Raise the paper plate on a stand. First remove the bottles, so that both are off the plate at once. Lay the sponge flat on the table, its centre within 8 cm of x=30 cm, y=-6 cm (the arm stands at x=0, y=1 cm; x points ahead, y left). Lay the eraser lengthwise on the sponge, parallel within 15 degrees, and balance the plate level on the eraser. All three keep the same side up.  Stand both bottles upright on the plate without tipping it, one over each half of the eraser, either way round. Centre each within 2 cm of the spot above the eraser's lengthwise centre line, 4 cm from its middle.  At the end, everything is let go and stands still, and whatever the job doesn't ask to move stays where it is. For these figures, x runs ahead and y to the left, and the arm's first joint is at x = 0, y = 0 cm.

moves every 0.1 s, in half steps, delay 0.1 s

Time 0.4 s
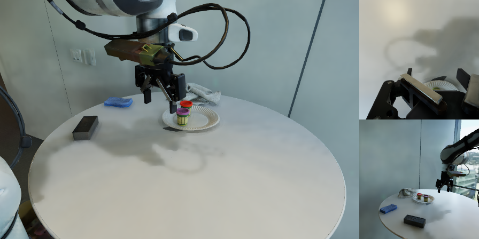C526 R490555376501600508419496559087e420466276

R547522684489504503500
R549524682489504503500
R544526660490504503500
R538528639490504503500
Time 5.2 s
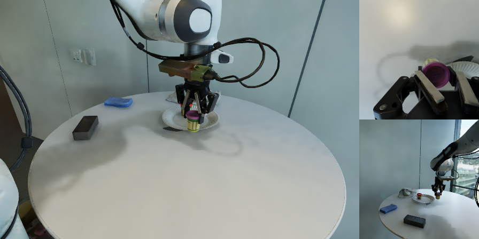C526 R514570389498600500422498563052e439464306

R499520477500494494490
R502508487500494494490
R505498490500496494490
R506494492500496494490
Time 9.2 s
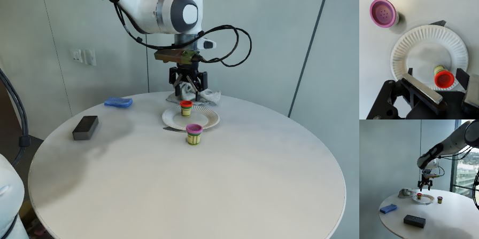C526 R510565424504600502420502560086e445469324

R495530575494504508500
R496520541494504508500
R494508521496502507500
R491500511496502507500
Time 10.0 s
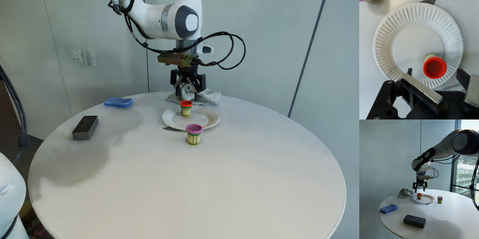C526 R510570435502600500420501560087e449475335

R495502506
R499504502
hold
hold
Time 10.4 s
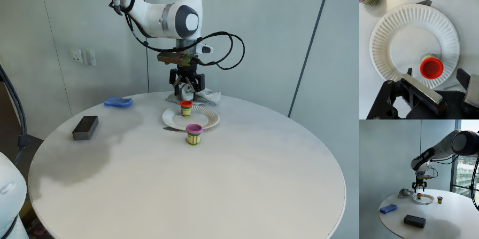C526 R509570436500600499420500560087e449475336

hold
hold
hold
hold
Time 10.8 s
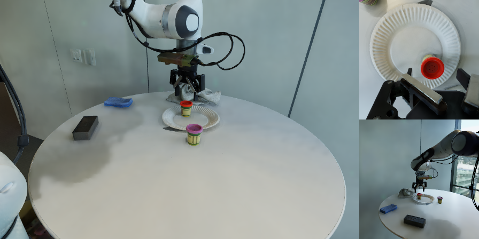C526 R509570436500600499421501561087e449476336

hold
R500506500
R502516501
R503532503
R503550503
R503554503
R504552505
R504538505504500499460
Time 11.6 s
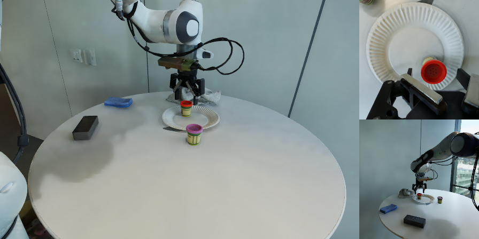C526 R509575436499600498421501561087e450477338

R503524503506500498460
R503514503506500498460
R502508501506500498460
R502508501506500498460
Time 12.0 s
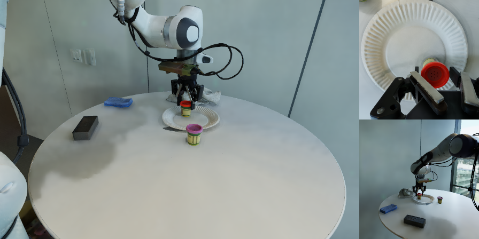C526 R509578436499600497421501561058e451478339

R502508501505500496460
R501486502505498496460
R498464501504498499460
R473452508502498499460
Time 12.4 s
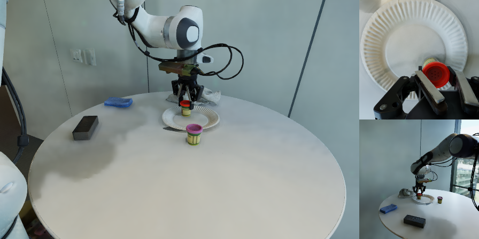C526 R510578437500600499421500561051e450477339

R450440515
R405446531
R370456541
R351474547
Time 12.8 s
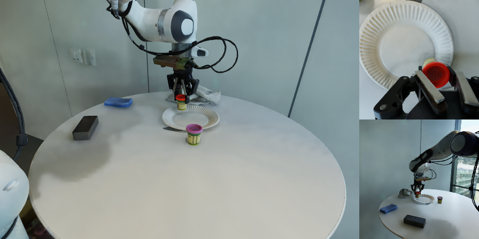C526 R503572441500600501420500561051e448476338

R347488546
R371502535
R394508524
R436514511494502495490
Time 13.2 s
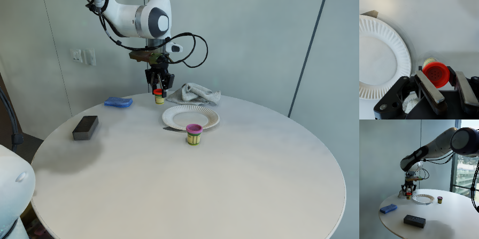C526 R479571450498600501420498560051e443475339

R466520504496502495490
R492516500496500495490
R506510498
R510504499
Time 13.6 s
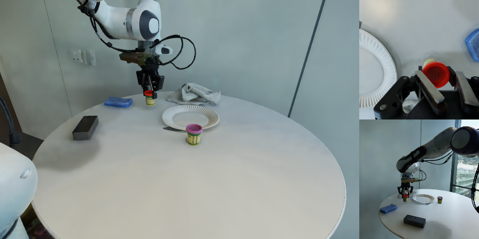C526 R471573451498600500421498561051e441475340

R511500501500500494490
R511498501500500494490
R511498501500500494490
R506498500
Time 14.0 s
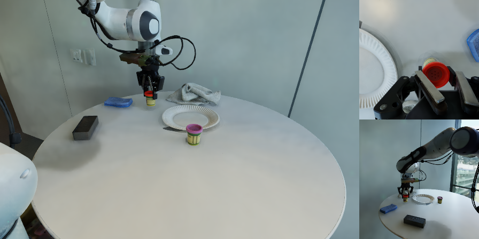C526 R472573451499600499421499561051e441476340

hold
hold
hold
hold
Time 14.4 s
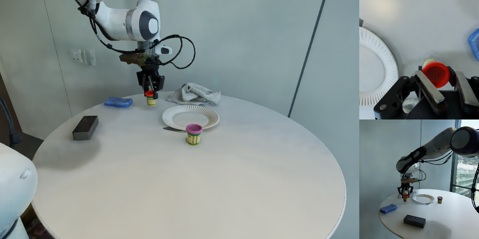C526 R472573452500600499421501561051e441476340

hold
R502516501
R501532504
R501540504
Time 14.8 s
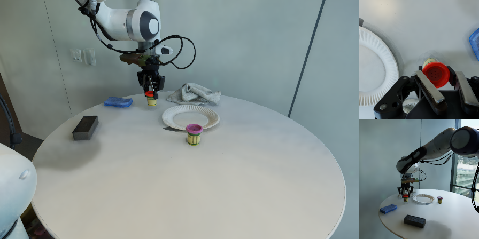C526 R473574452500600500421501561051e441476340

R499542504
R499532504500498500519
R501520504500498500519
R501510502500498500519
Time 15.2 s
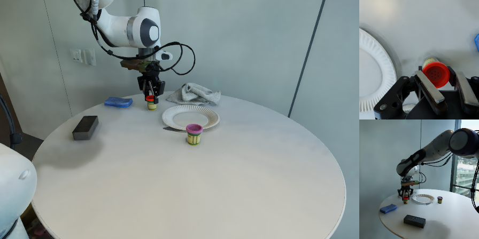C526 R473579452500600500421500561054e441477341

R501510502498498501512
R501482502
R501456502
R492438502498502501500
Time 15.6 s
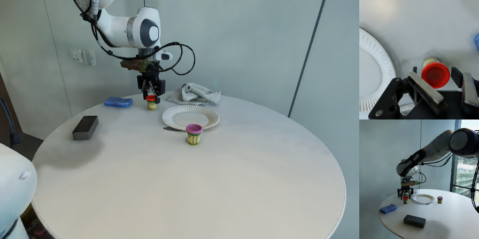C526 R473578452501600500421500561070e441476341

R484426501498504501500
R463438501496518501500
R445454504494528502500
R427476507494548502506
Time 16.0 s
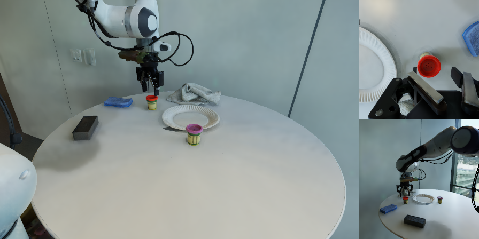C526 R471570454501600502424499565070e440475339

R417492510494562502506
R406506514494574502508
R402514515494580502500
R400522516494584502506
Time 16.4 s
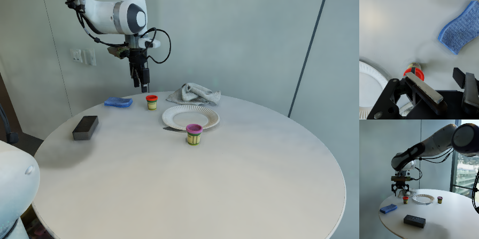C526 R458568457501600502448498585078e437475340

R401528518494586502500
R411532517494584502507
R420532518496580501505
R431534521496566501500
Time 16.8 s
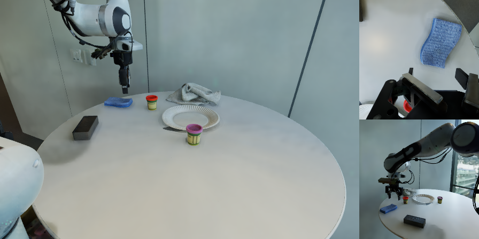C526 R443571459500600501489499599085e433476342

R438536523498554501500
R454538522499536502500
R467538521499522502500
R482528516499512502500
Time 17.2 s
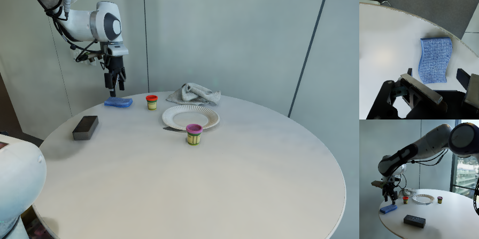C526 R434576460501600500514500599087e430477344

R491518513499506502500
R495508512
R495502510
R495502510
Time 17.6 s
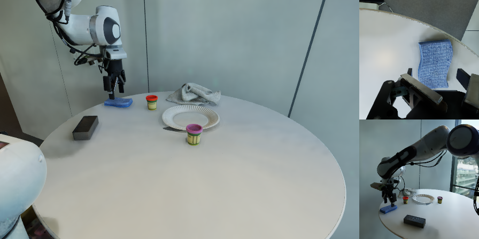C526 R433578461501600500517500598087e430478345

R493502511
R492502509
R494504506
R497504503
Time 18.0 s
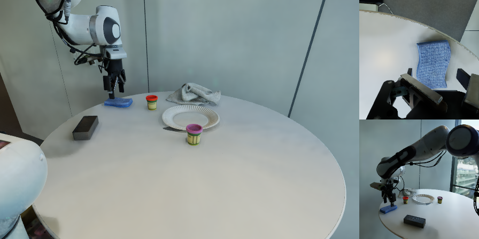C526 R432578462500600500518500598087e429478346

hold
hold
R501498496
R500496494
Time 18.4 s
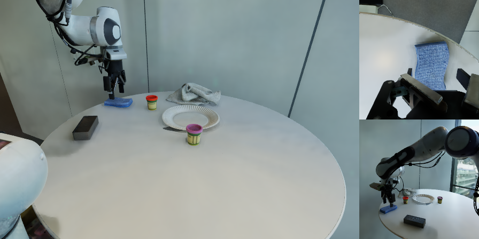C526 R432579463500600500519500598087e429479347

R500496494
R498498494
R499498496
hold
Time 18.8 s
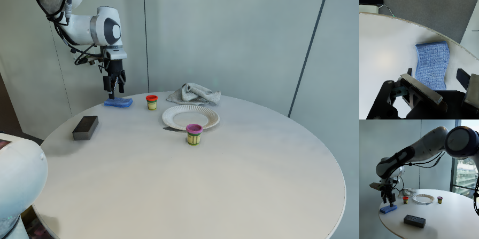C526 R432579462500600500519501598087e429479347

hold
hold
R502506499
R502514501
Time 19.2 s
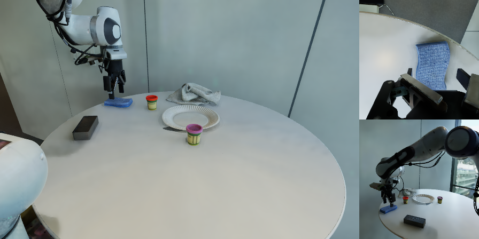C526 R432579462500600499518501598087e429479347

R503528503
R503542503
R503548503
R504548505
R504536507504500499460
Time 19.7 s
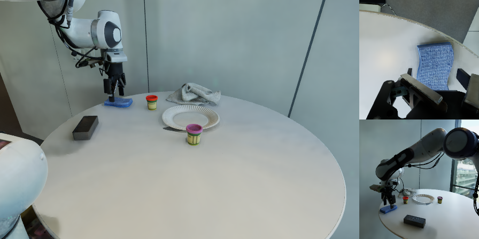C526 R432583462500600497518503598087e429480348

R504524507506500500460
R504516507506500500460
R504510507506500500460
R504510505506502500460
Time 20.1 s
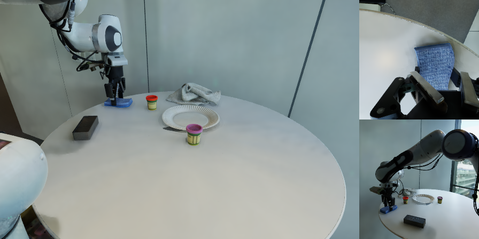C526 R432585462500600497518503598062e429481349

R504510505506502500460
R506488498504500499460
R506462494502498499460
R517448466502488499490
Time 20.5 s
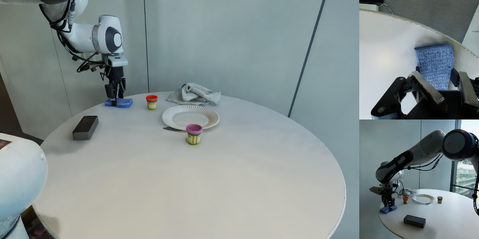C526 R432585463500600499518501598060e429481349

R526438440500476500490
R538446399498456501490
R549456366498440499490
R559470336498426499490
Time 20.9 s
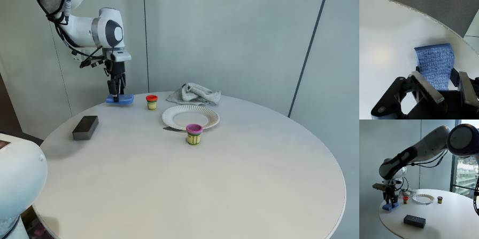C526 R436579458499600500504500600060e430476342

R562480318499416498490
R565488307501412498490
R566490303503408497490
R566492303503408497490
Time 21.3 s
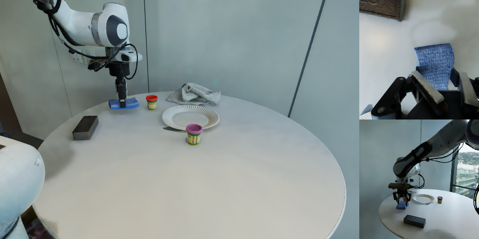C526 R446578435498600498463501593060e432468325

R566490304505408496490
R569490308505406494490
R568490310506406494490
R565490321506408494490
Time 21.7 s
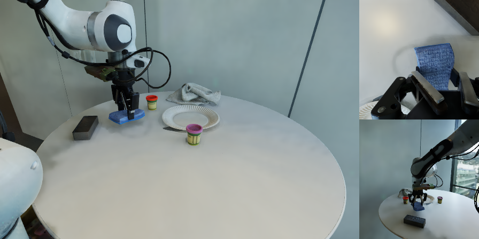C526 R456578408497600497425500566060e432463303

R560492331506410494490
R551494359506424494490
R543498380506436494490
R531504415505456494490
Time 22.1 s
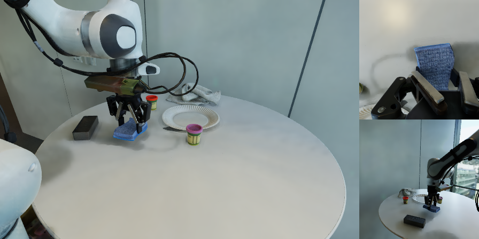C526 R465579385498600498405498530060e431464283

R524510441505472494490
R519506465502484493490
R518500484502490491490
R517494495502494491490
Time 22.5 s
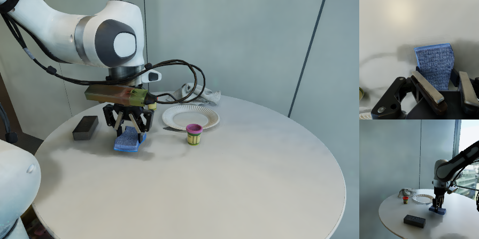C526 R467581376496600499401497516060e430466274

R518490499502496491490
R518490499502498491490
R518490499502498491490
R516490497502500493490
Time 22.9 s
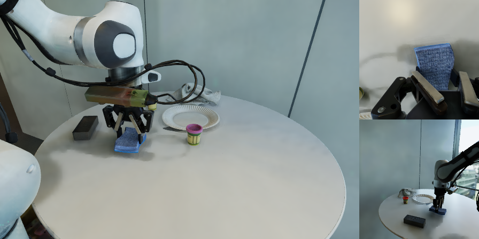C526 R467581375498600499401498514060e430466273

R510492499
R506496498
hold
hold
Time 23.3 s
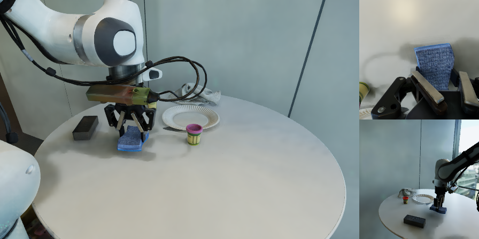C526 R469580375500600500401500513060e430466272

hold
hold
hold
hold
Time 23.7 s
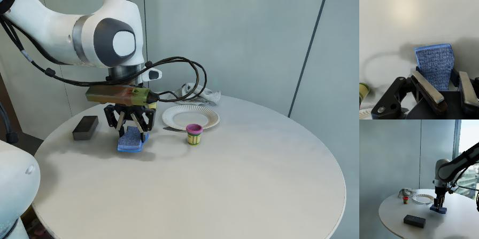C526 R469580375500600500401500513060e429466272

R500516500
R499532498
R499540498
R501542498
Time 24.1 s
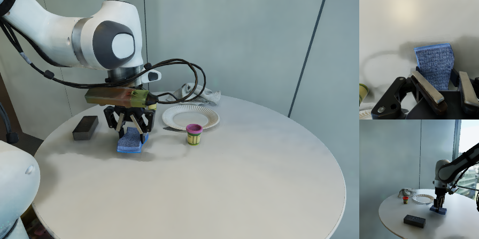C526 R469582375501600501401500514060e429466272

R502532499496500501527
R504520501496500501527
R505512503498500501527
R505506503498500501520
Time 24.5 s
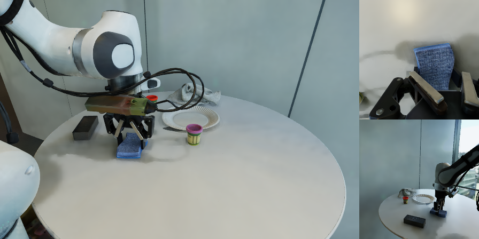C526 R468586374500600500401500514072e430466275

R505478503498500501511
R505452503
R492432509498498501500
R477420513498496501500
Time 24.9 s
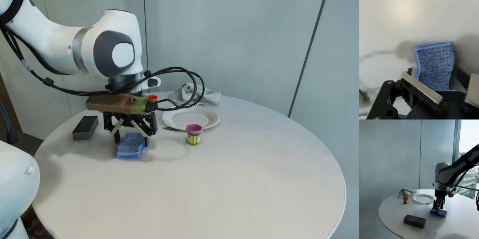C526 R469584375501600501401501514087e430466274

R433426533496490501500
R390438552497484503500
R352458570495478506500
R333476578494474508500
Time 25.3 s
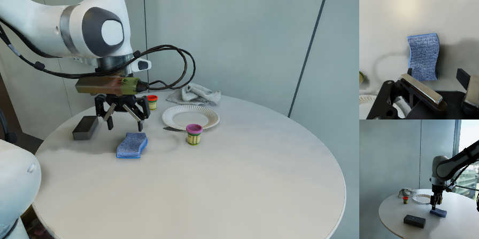C526 R461575380504600502400503508087e428467271

R330488581492472507500
R335498581492472507500
R354508578492476507500
R372516574492480507500
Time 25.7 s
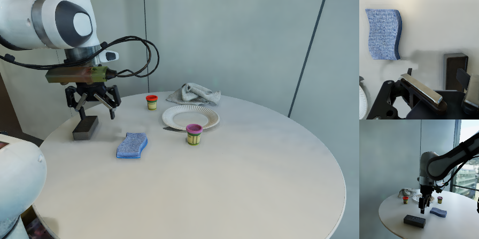C526 R437572391504600503400504494087e430465276

R407524559492486507500
R435530547494492506500
R459524531494496508500
R473514521496500507500
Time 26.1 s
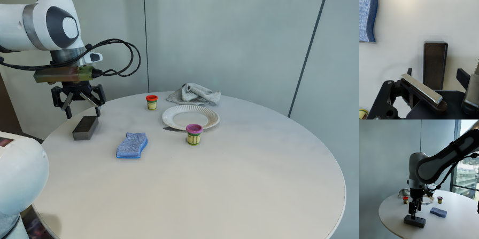C526 R425575398504600502401504486087e430463285

R479504515496500507500
R481498512498500507500
R481496512498500507500
R481498512498500507500
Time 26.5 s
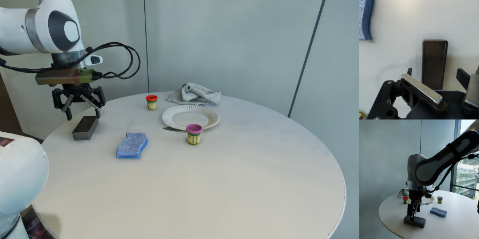C526 R424577399503600501401503486087e429463288

R484500509497500505500
R489502505
R497502503
hold
